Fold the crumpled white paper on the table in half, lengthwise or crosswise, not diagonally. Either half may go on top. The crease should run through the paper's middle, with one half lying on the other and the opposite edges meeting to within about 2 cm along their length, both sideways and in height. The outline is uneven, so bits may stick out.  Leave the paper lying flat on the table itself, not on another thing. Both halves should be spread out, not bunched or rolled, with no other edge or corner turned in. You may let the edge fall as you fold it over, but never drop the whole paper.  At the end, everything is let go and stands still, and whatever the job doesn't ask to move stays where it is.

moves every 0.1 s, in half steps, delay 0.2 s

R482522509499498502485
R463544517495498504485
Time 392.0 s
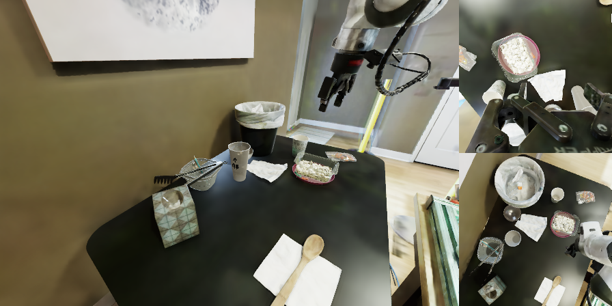C528 R584541397494599514417503444088e648437293

R461546518495498504489
R448558523493496504484
R440562530493496506486
R432566537493496506485
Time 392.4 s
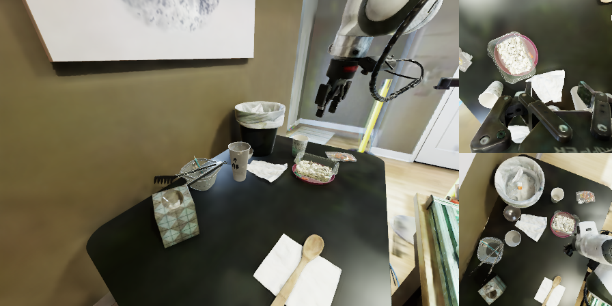C528 R582546397493599512417502444074e645436297

R445552533495496504493
R446556535495496504486
R442558536495496506485
R436564537495496506489
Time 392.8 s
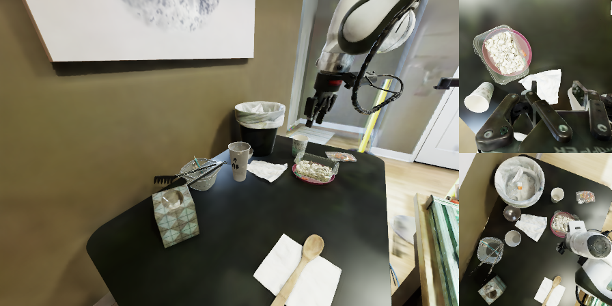C528 R575555400492599510418499443057e638436306

R449550532495496504500
R446556535495496504485
R442560536495496506485
R434568538495494506486
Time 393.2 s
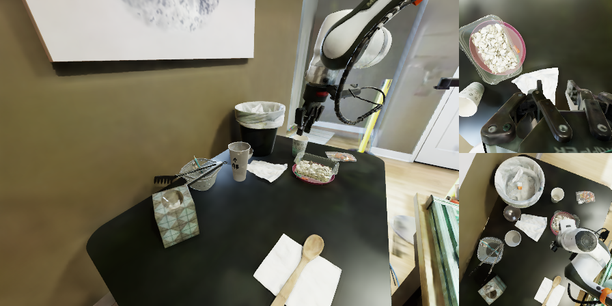C528 R568564403490599507418496442044e630438315

R447554532497496505500
R445560533497496503500
R441564534495496506500
R435570536495496506500
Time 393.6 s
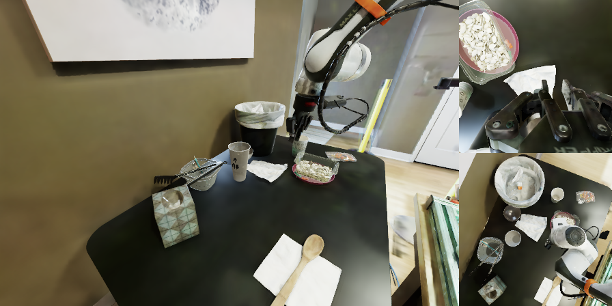C528 R562572407488599505419493441029e623441323

R446556530497496505500
R447562532497496505500
R446566535495496506500
R442572536495496506500
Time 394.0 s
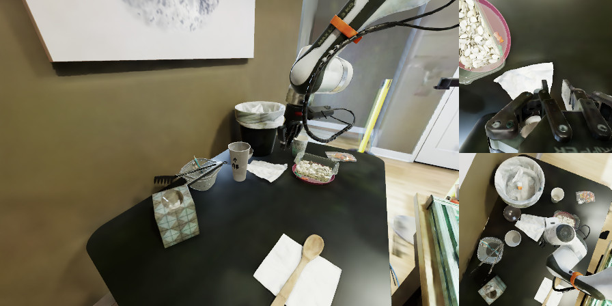C528 R554583410486599502420490441029e614447331

R454558534497496505500
R454564534497496505500
R452570535496496507500
R447574534496496507500
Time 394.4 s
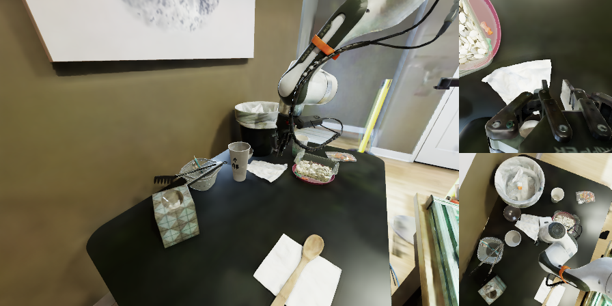C528 R549591412485599500421488440029e609452337

R455562532496498507500
R461560530495498506500
R464554527496498507500
R466548525498498507500
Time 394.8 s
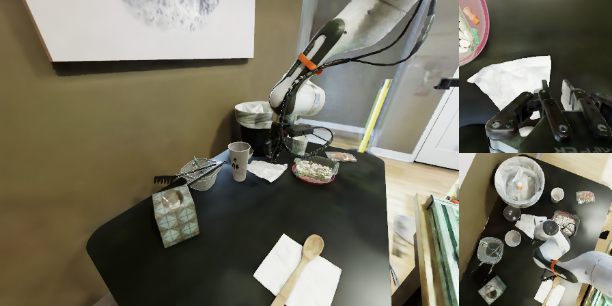C528 R543601415483599497422485439029e604460345

R469542524498498507500
R473536520497498505500
R478524517
R482518516
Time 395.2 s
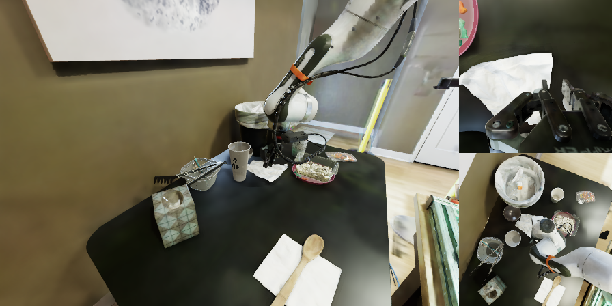C528 R540607417482598495423483439029e602465349

R483516513
R484516511
R484518511
R486520510
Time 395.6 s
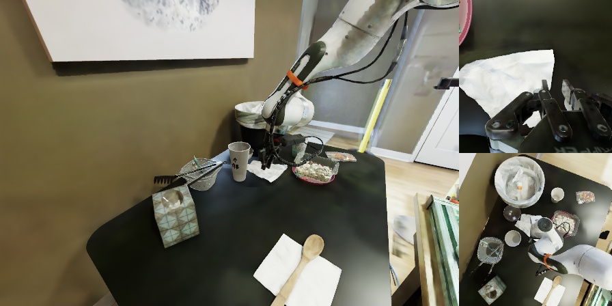C528 R539611418482598495423482439029e600468351

R486516510
R488512510
R488506510
R490502509
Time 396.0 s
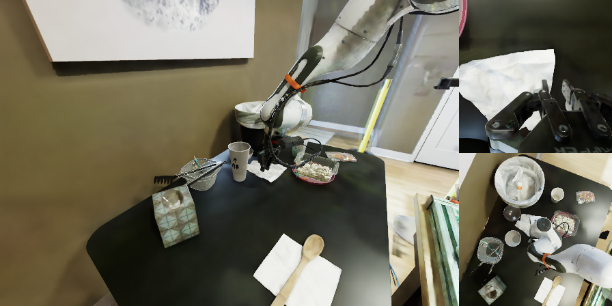C528 R538613418482598494423482439029e600470352

R492500509
R492500509
R493500506
R495502504
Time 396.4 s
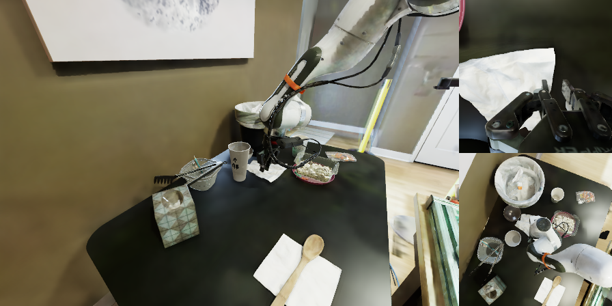C528 R537613419481598494423482439029e599471352

hold
hold
hold
hold
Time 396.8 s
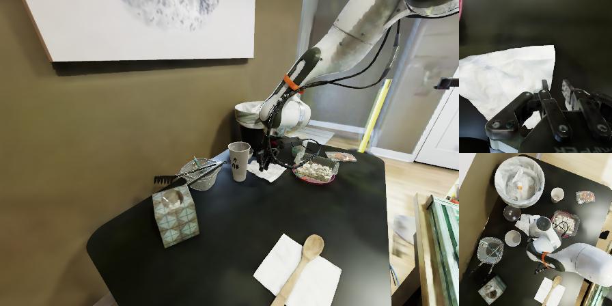C528 R537613419480598495423481439029e599471353

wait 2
R497514503
R492528507
R492530507
R492536507
R493534504
R495530504
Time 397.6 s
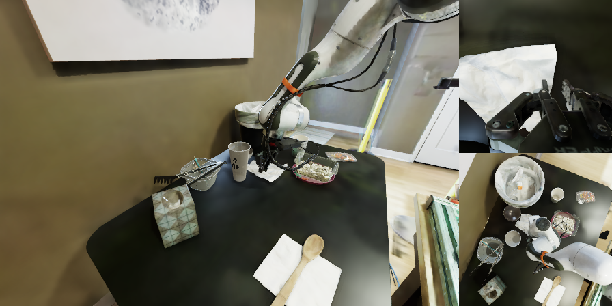C528 R536616420480598495423481439029e598473354

R495526504
R495522504
R497520503
R497520503
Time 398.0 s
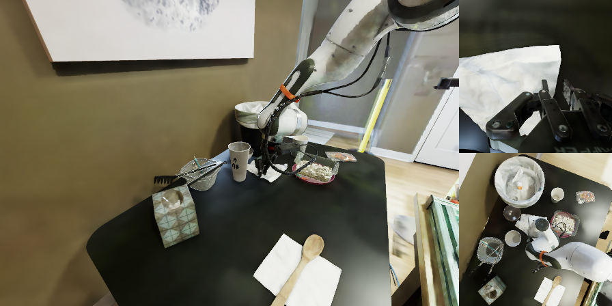C528 R536621420480598495423481439029e597476356

R499520502
R499516502
R499510502
R499508502
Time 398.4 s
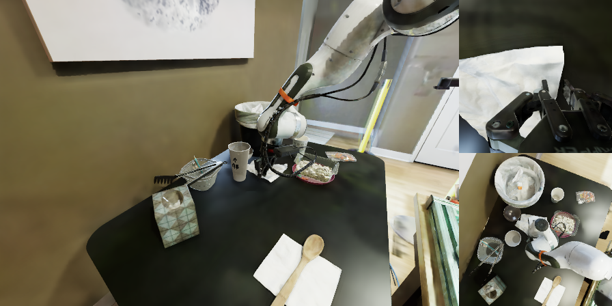C528 R535623420480598495423481439029e597478356

R499508502
R499508502500498500471
R499508502500498500471
R500508500500498500474
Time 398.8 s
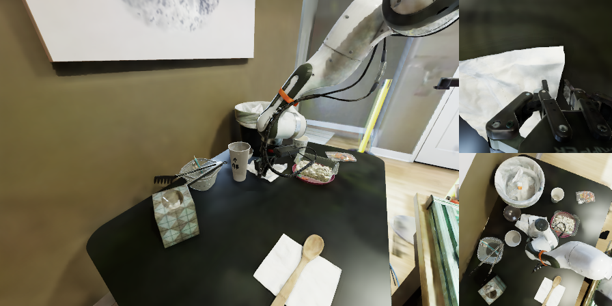C528 R535623420480598495423481439028e597478357

R499508496500500500483
R503506497500500500492
R503504497500500500492
R503504497500500500491
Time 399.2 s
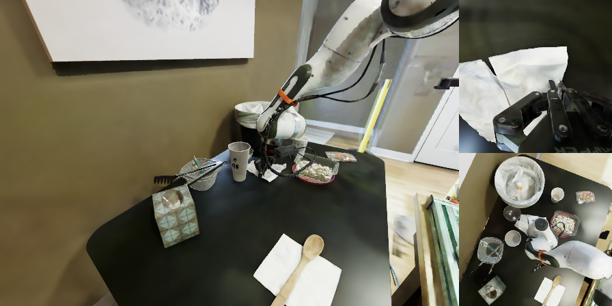C528 R535624421480598495424481438008e597479357

R503504497
R503504497
R503504497
R503504497
R503504497
R503504497
R503504497
R503504497
R503504497
R503504497
R503504497
R503504497
R504470484494502495492
R504436472487506491492
R506402457482508487492
R511372445477508484492
R524366453478504483492
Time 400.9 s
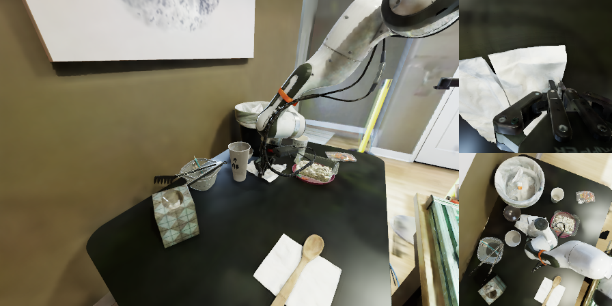C528 R534622419480598492423479439008e597478356

R539372464480502483492
R557400488483498484492
R568428505485494486492
R571456523491490492492
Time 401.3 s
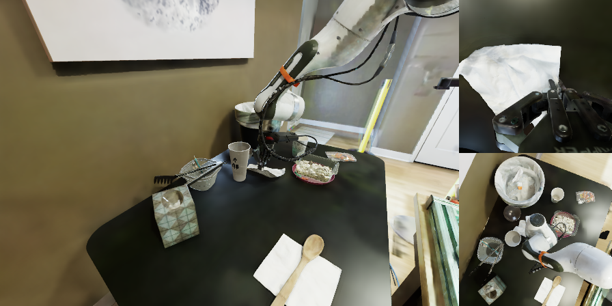C528 R533607415483597482422476442008e599471352

R572474533496488499492
R572492539501484504492
R568504539502482508492
R556518534505484511492
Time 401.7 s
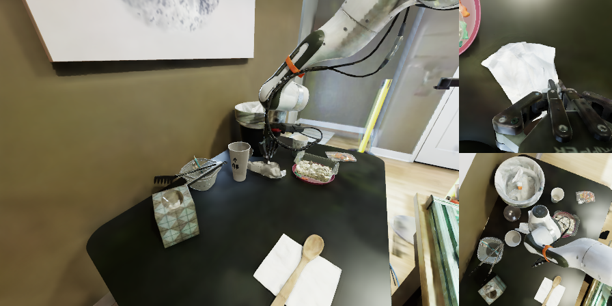C528 R543603420485596478425474439008e603469354

R541524528506488513492
R529526521505492511492
R522526510505494509492
R514522504504496507492
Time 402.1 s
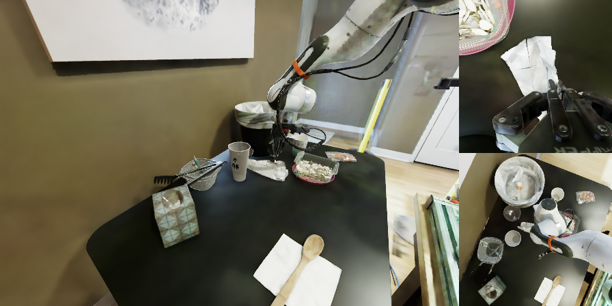C528 R549606426481596479430472434008e607470357

R509514502504498507492
R508508500504498505492
R508504500504500505492
R510502499
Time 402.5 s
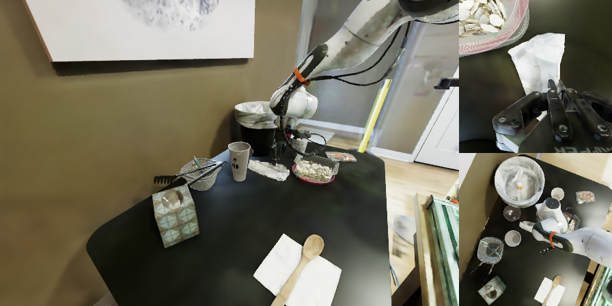C528 R551612428477595481433470432008e608473360

R512502497504500505492
R511500495
R510496493
R510490493
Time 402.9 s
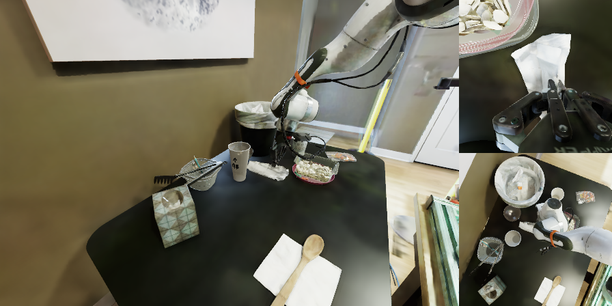C528 R552615429475595482434470431008e609474362

R508488491
R506486492
R506484492
R506484492
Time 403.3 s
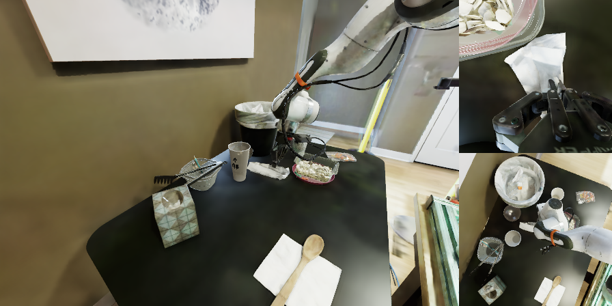C528 R552616429474595483434470431008e610475362

R506484492
R505488494
R503492497
hold
